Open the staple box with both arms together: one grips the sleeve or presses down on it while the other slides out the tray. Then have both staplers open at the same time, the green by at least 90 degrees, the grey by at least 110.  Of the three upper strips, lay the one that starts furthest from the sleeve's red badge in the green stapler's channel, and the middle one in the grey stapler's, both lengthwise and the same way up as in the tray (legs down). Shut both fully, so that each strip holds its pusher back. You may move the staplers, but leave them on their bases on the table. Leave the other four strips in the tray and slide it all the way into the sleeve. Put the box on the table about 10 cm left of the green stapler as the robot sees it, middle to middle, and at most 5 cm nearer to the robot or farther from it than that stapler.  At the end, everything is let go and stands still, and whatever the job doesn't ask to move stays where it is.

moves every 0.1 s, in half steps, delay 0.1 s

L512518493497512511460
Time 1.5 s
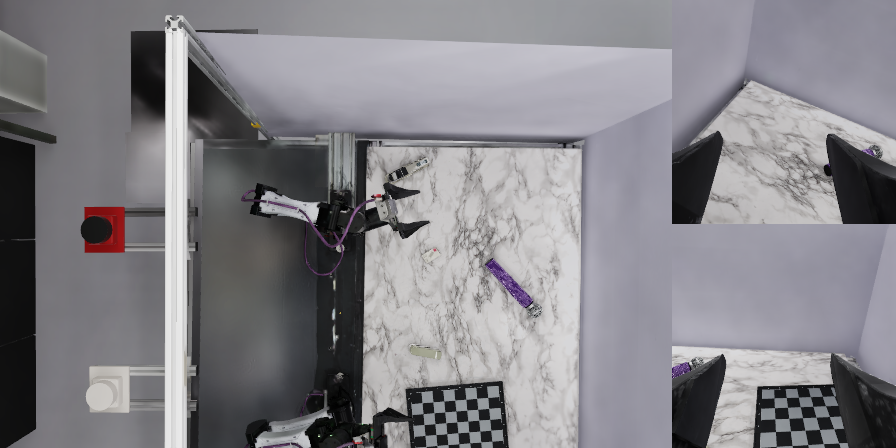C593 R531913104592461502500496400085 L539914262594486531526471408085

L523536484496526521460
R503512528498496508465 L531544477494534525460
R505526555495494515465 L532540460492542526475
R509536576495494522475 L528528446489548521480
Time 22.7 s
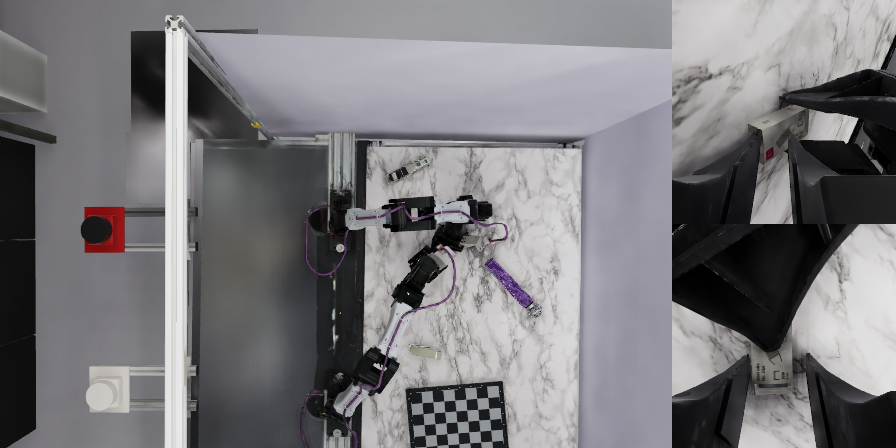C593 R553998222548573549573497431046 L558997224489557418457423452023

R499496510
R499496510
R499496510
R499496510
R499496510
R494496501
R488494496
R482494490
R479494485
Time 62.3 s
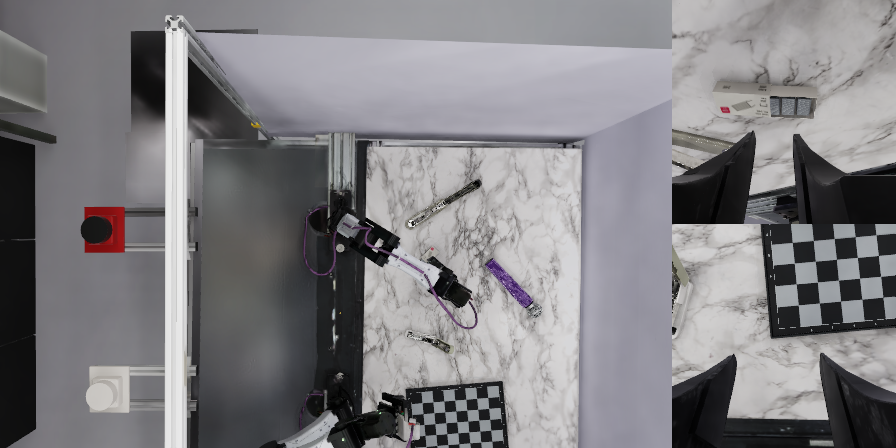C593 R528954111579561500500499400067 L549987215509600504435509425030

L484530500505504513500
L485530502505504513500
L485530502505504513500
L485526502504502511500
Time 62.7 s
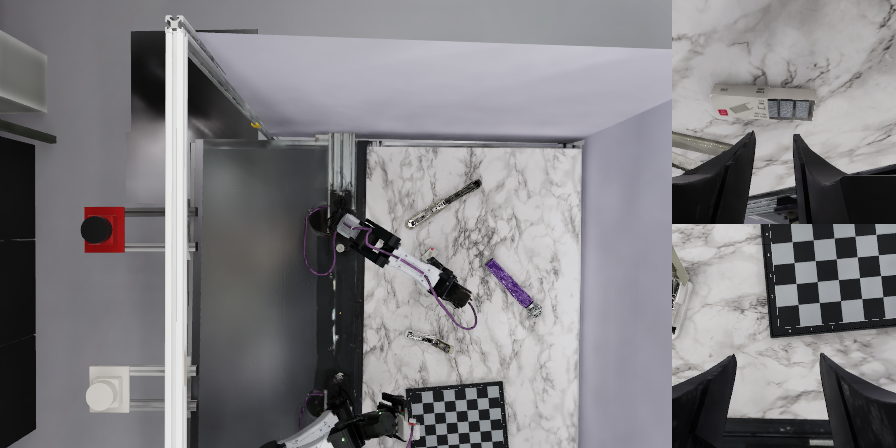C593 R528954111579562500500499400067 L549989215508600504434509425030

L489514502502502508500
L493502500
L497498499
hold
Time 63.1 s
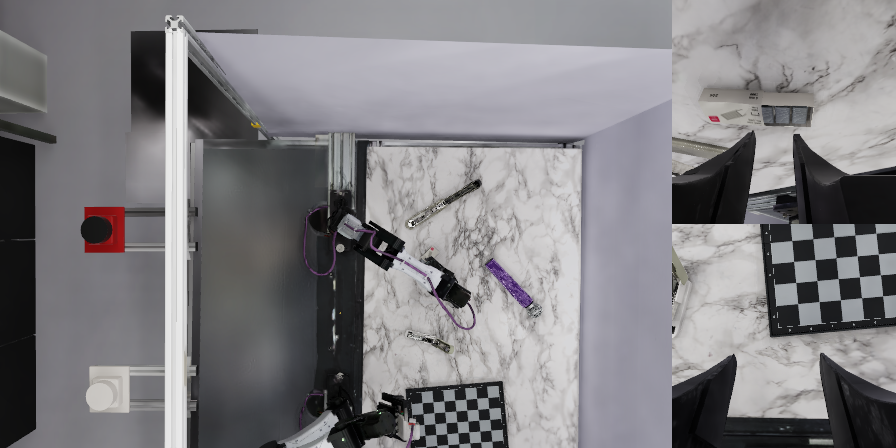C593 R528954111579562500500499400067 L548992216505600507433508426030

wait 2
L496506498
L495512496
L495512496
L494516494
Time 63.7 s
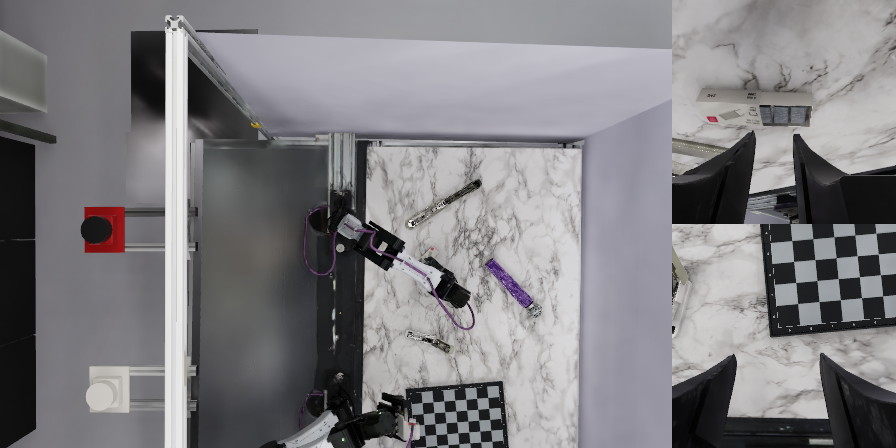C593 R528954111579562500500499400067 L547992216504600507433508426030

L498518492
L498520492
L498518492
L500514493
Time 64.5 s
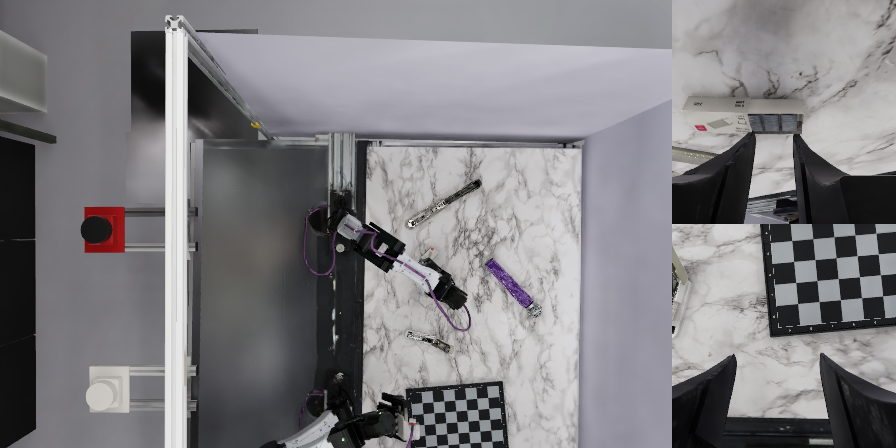C593 R528954111579562500500499400067 L546995214504600507431507428030

L499510494
L500508496
L501508497499494498500
L501508497499494498500
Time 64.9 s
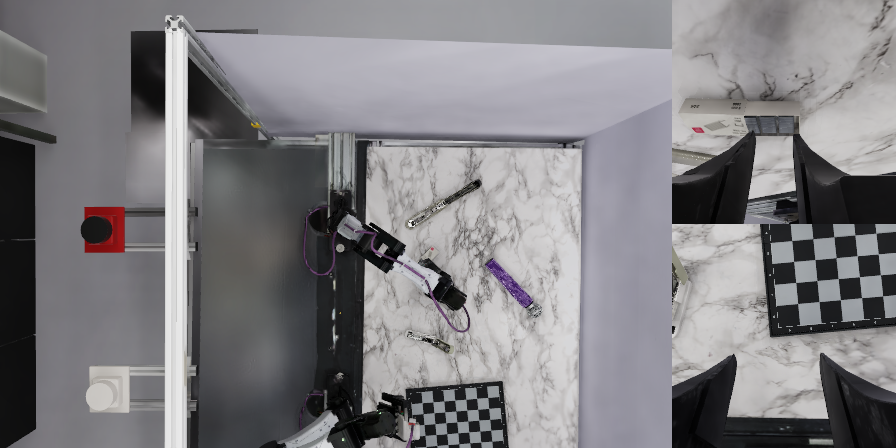C593 R528954111579562500500499400067 L546995214504600507431507428030

L499508498500494500500
L501504497
hold
hold
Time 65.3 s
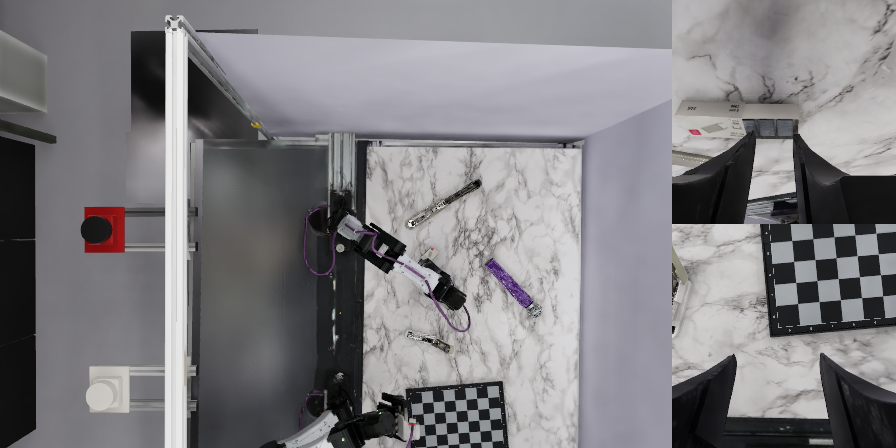C593 R528954111579562500500499400067 L545996214503600507432507427030

hold
hold
L503498498
hold
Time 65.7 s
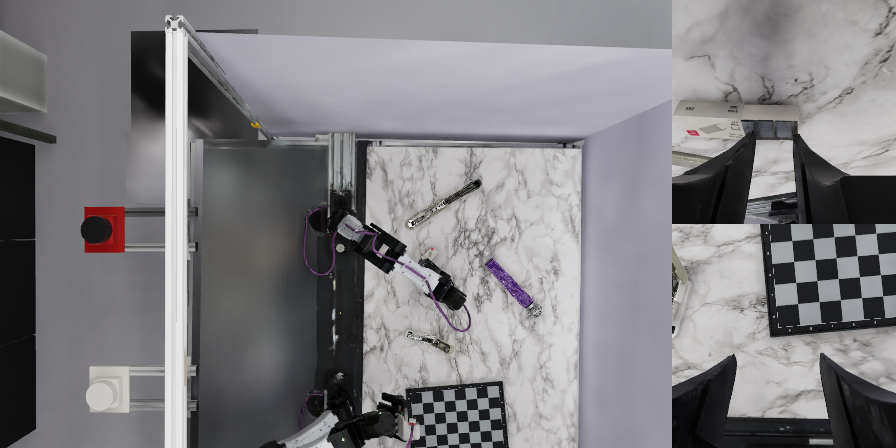C593 R528954111579562500500499400067 L545996214504600507433507426030

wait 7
L502500499
L500504500
L500506500
L500508500
L498510501
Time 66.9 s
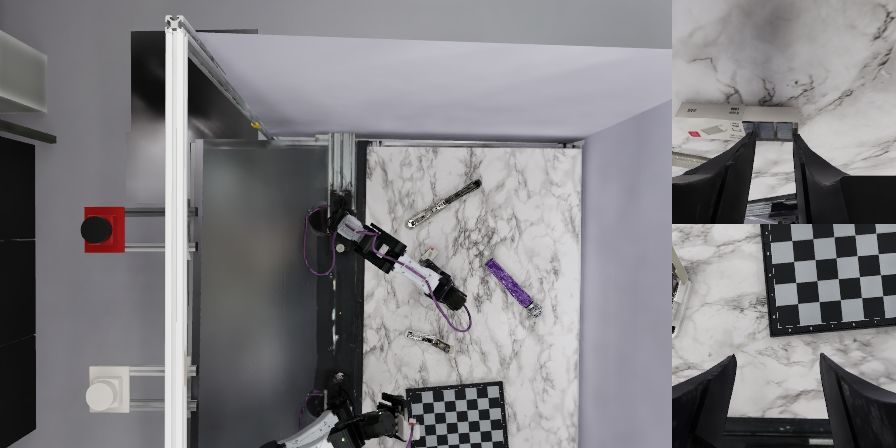C593 R528954111579562500500499400067 L546996214504600507433508426030

L497510502
L497510502
L497512502
L497512502
L497512502
L497512502
L497512502
L497512502
L497512502
L497510502
L497510502
L497510502500500500506
L497510502500500500506
L497510502500500500505
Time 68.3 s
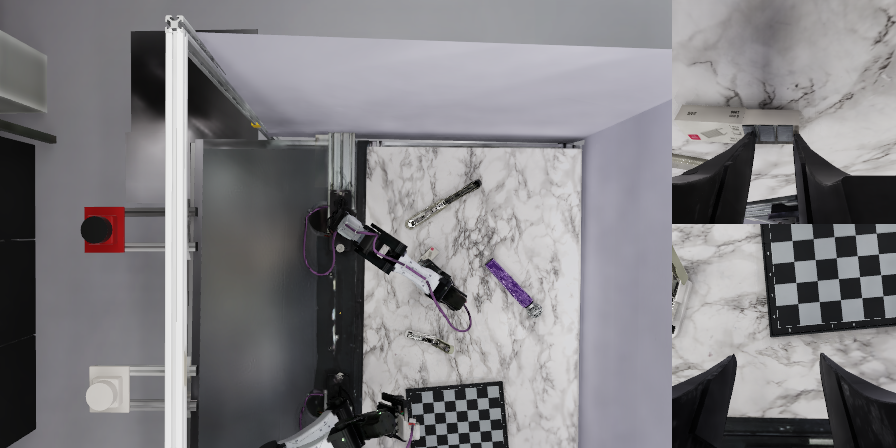C593 R528954111579562500500499400067 L546996214504600507433508426033

L496512500
L496512500
L496512500
L496512500
L496512500
L496512500
L496512500
L496506500
L496500500
L496492500
L496484500
L496484500
L496484500
L496484500
L496484500
L496486500
L497486499
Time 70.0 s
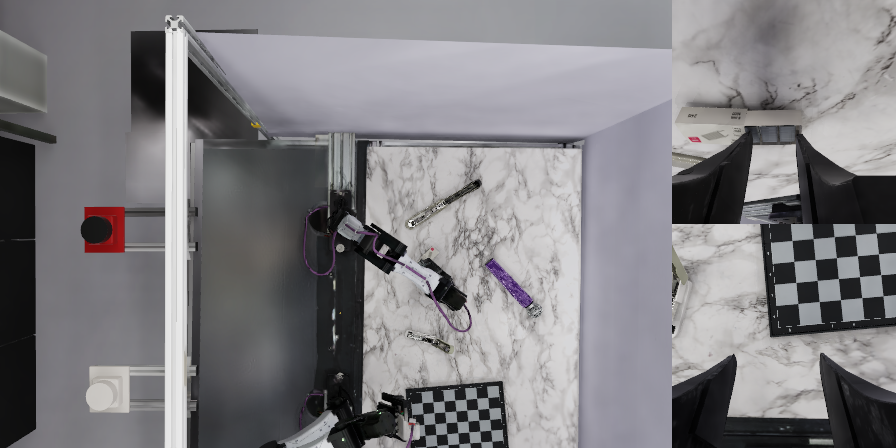C593 R528954111579562500500499400067 L546996214505600507433508426035

L497486499
L497486499
L502488499
L503492501
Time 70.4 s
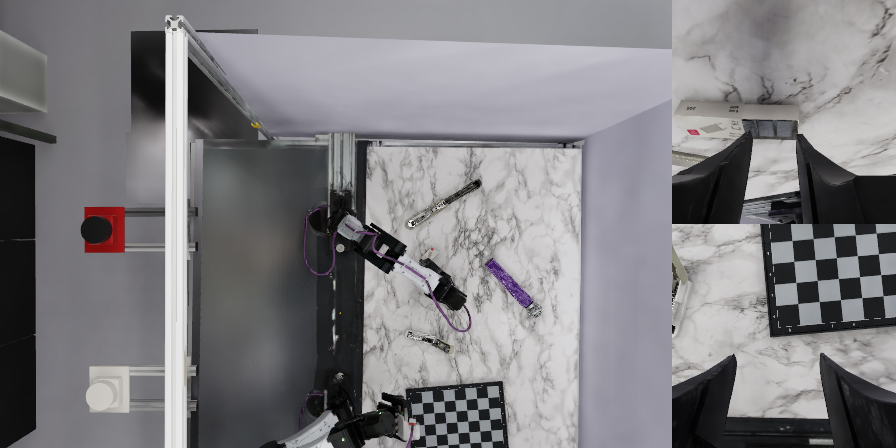C593 R528954111579562500500499400067 L545995214503600506433507426036

L503496501
hold
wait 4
L500504500500500500494
L500508500500500500494
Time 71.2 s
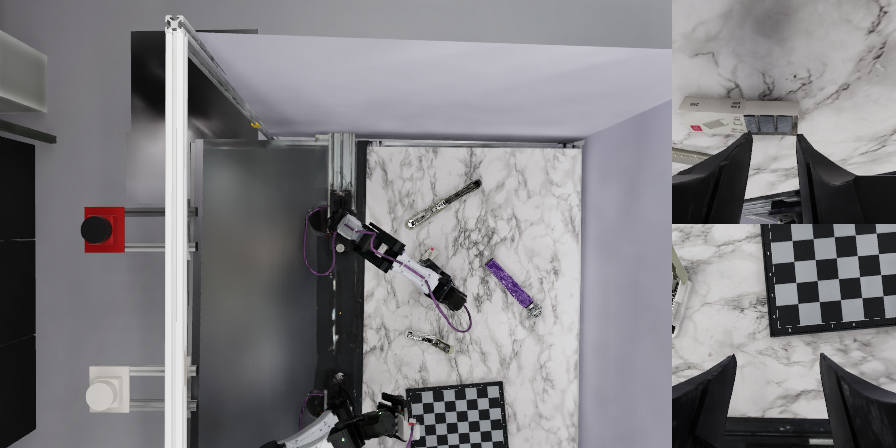C593 R528954111579562500500499400067 L546994213504600506433507426035

L500510500500500500495
L500512500
L500514500
L498516501
L498516501
L498516501
L498516501
L498516501
L498516501
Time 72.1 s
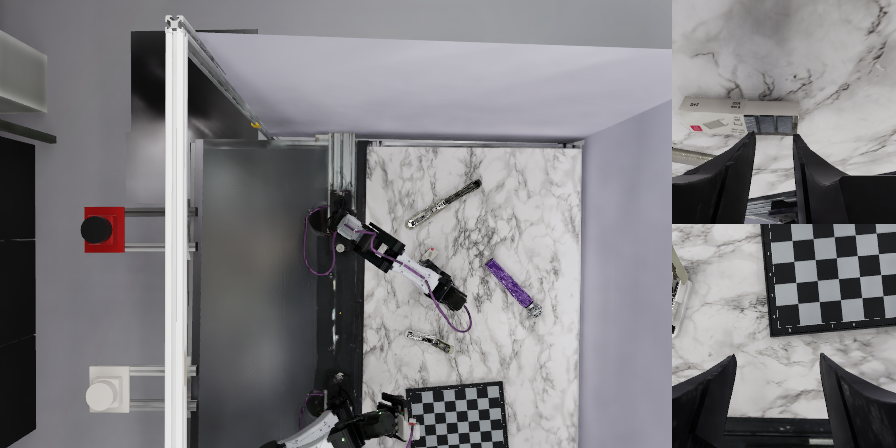C593 R528954111579562500500499400067 L546994213504600506433507426030

L497514502
L497512502
L497510502
L498508501
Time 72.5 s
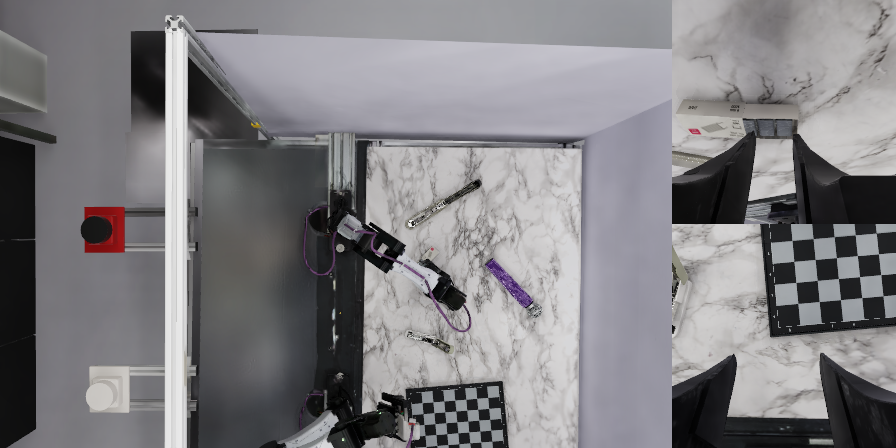C593 R528954111579562500500499400067 L546995213505600505433507426030

L498508501
L497506502
L498502501
hold
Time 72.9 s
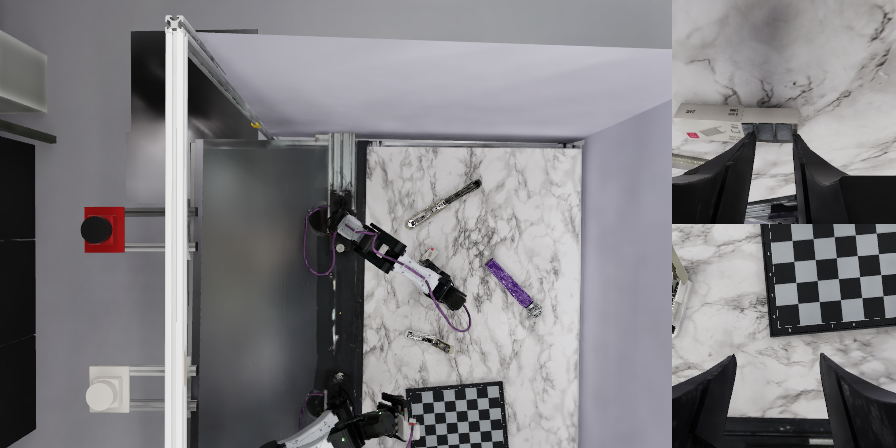C593 R528954111579562500500499400067 L546996213504600506433507426030

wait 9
L500502500
L502504499
L500506500
L500508500
L498510501
L500512500
L498512501
L498512501
L498512501
L500512500
L500512500
L498512501
L498510501
L500510500
L498506501
L498502501
L500498500
L500494500
L498494501
L500494500
L498494501
L500494500
L500494500
L500494500
L500494500
L500494500
L500494500
L498494501
L498494501
L500494500
L498494501
L500494500
L498494501
L500494500
L498494501
L500494500
L500494500
L500494500
L500494500
L500494500
L500486500
L498478501
L500474500
L502470499
L502470499500500500506
L502472499499500498506
L503474498499500498505
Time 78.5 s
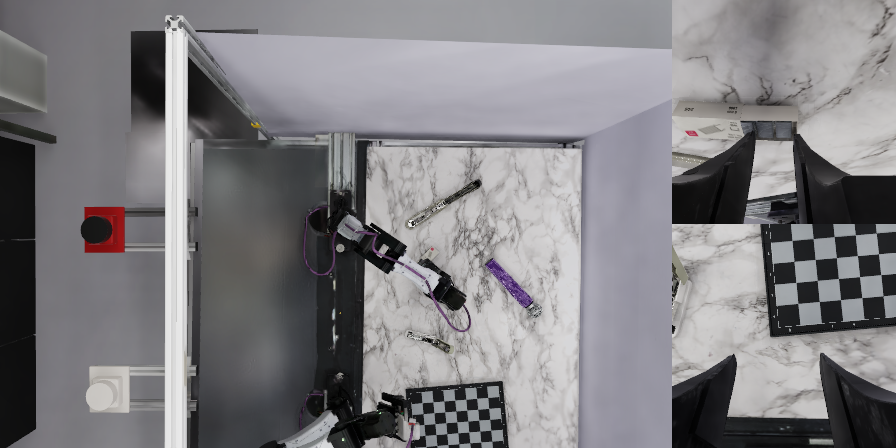C593 R528954111579562500500499400068 L545996214503600507433507426035

L503476498
L505476497
L505476497
L505480497
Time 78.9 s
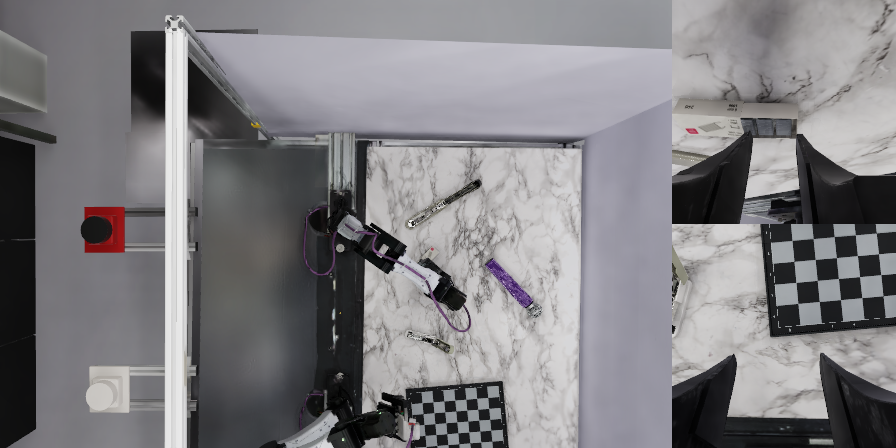C593 R528954111579562500500499400068 L545995214503600507433507426036

L503488498
L500494500496500498493
L502498499496500498493
L502502499498500497494
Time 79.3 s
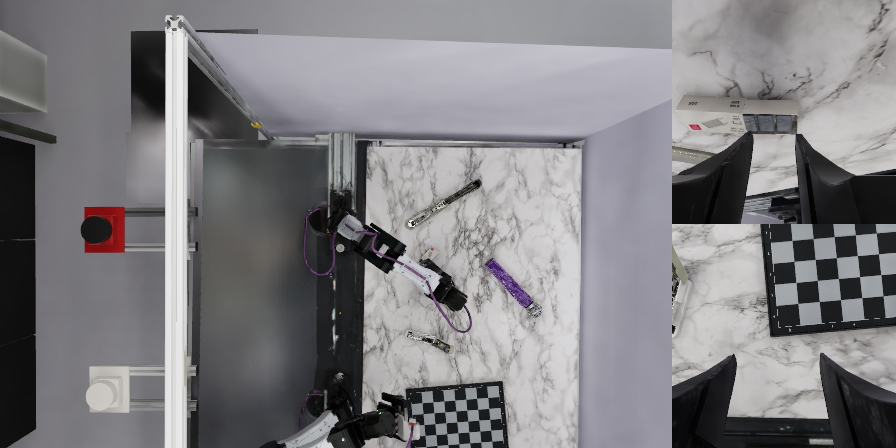C593 R528954111579562500500499400068 L545994213503600507433507426032

L503506501
L503510501
L502512499
L500512500
L500512500
L500512500
L500512500
L500512500
L500510500
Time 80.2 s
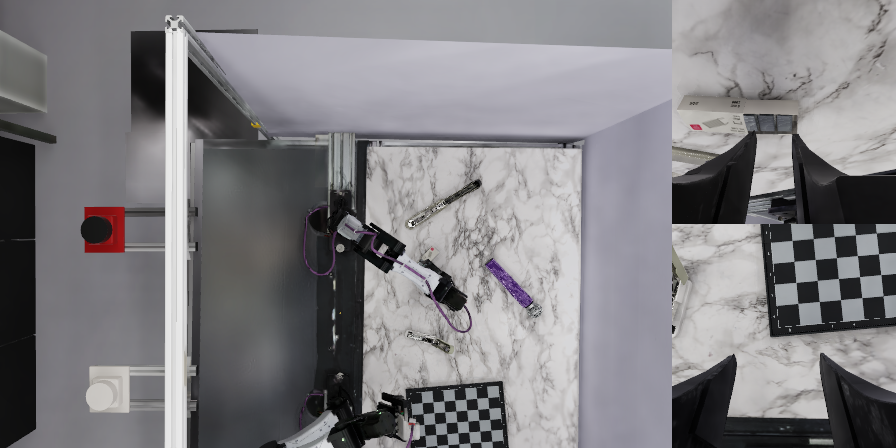C593 R528954111579562500500499400068 L545994213503600506433507426029

L500508500
L500504500
hold
hold
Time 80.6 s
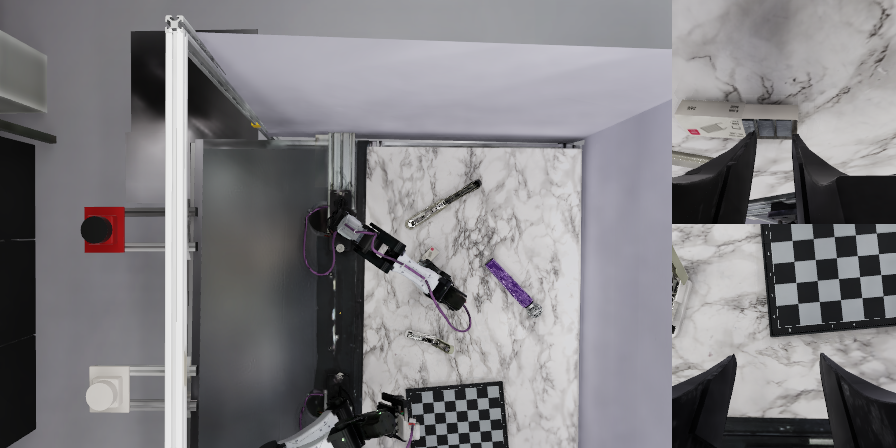C593 R528954111579562500500499400068 L545996213504600506433507426029

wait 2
L498502501
L498504501
L498506501
L500508500
L502510499
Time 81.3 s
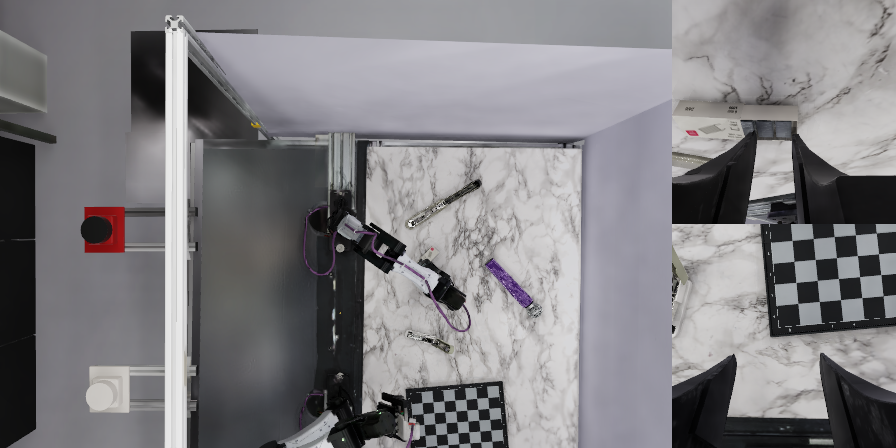C593 R528954111579562500500499400068 L545996213504600506433507426029

L502510499
L500512500
L501514502
L501512502
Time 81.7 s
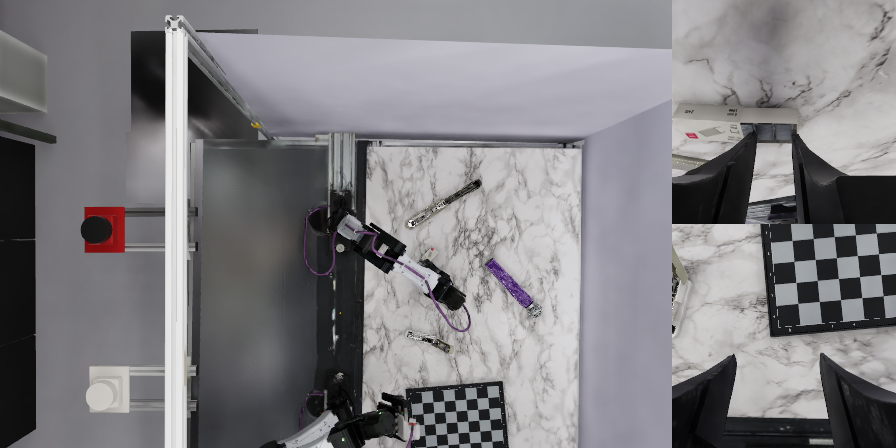C593 R528954111579562500500499400068 L545996213504600506433507426029

L501512502
L500512500
L500512500
L500512500
L501512502
L501512502
L500512500
L500498500
L500486500
L500478500
L501472502
L506474506499498503507
L511478510498496504507
L514480512498496504506
L510484508
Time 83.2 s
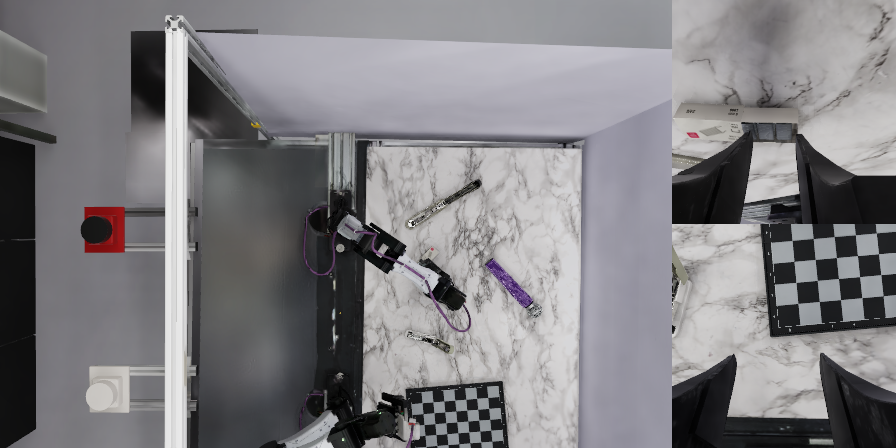C593 R528954111579562500500499400068 L546996213505600505433507426035

L506486506
L500490500499502503494
L499490498499502503494
L499492498
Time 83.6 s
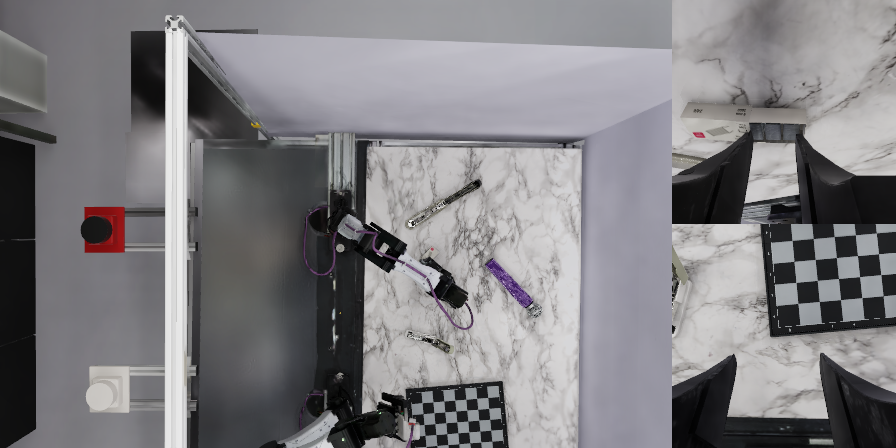C593 R528954111579562500500499400068 L547996214504600505434507425030

L497492499
L495494499
L495494499
L493496497
L492498495
L493498497
L493496497
L495496499
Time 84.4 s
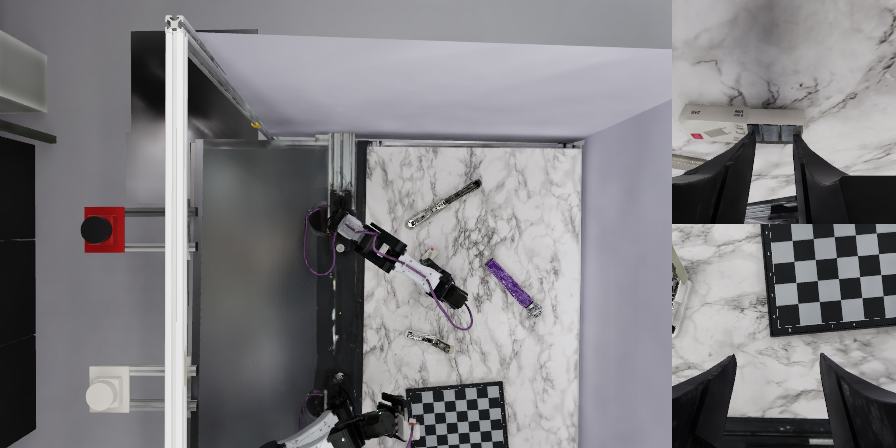C593 R528954111579562500500499400068 L546996214504600506434507425030

L495496499
L495494499
L495494499
L496496500
L497496499
L498496501
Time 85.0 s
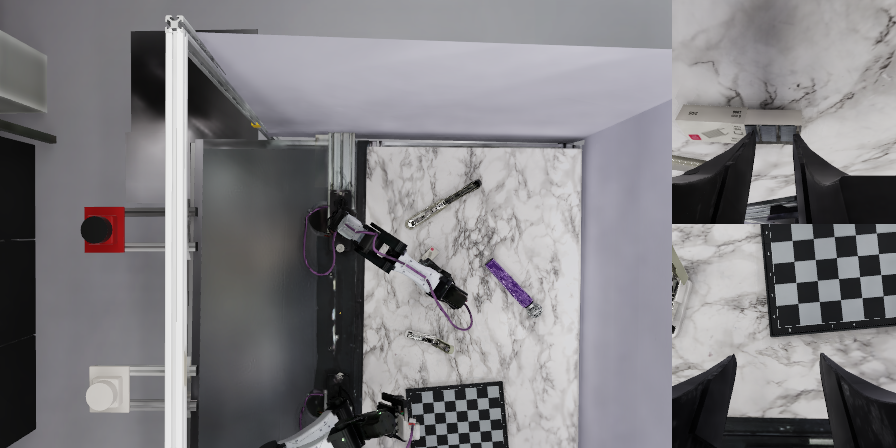C593 R528954111579562500500499400068 L546996214504600505434506425030

L498496501
L500496500
L502496499
L502496499
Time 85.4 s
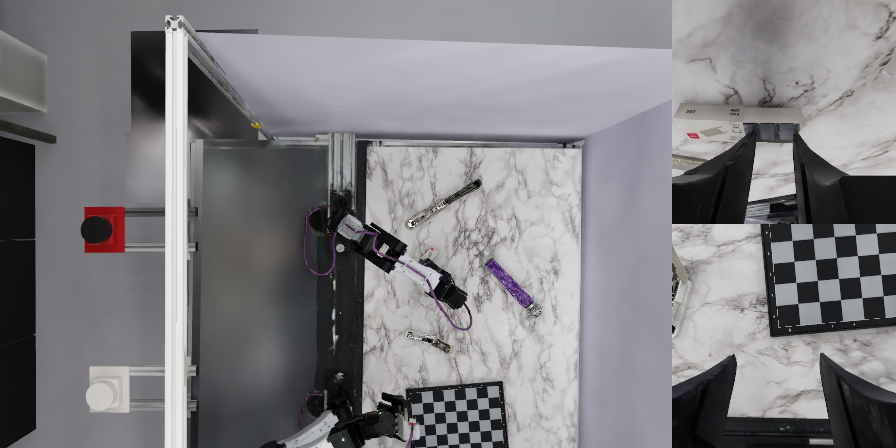C593 R528954111579562500500499400068 L546996214503600505434506425030

L503496498
L503496498
L503498498
hold
